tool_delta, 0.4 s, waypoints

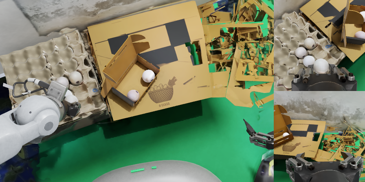R 347 1001 189, -30 60 74, 93 1 37, 97. L -203 1096 247, 8 94 34, 91 7 -41, 39. Camera 1382, 0 97 25, 100 0 0

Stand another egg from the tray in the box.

L516568501518498455493
